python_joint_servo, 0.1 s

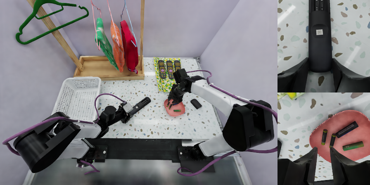R joints 16 100 69 -46 4 39, 316 -198 65, 22 1 -98, -40 -91 -9, 24. L joints -35 91 11 52 15 8, 238 86 19, 54 -71 -45, -79 -61 1, 47. Camera 29 26 703, 47 0 -88, 1 -100 0
right.servo_j([0.277, 1.748, 1.199, -0.804, 0.067, 0.685])
right.gripper.move(0.024)
left.servo_j([-0.613, 1.583, 0.184, 0.911, 0.264, 0.148])
left.gripper.move(0.047)

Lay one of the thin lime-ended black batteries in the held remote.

right.servo_j([0.314, 1.738, 1.201, -0.758, 0.160, 0.832])
right.gripper.move(0.023)
left.gripper.move(0.000)
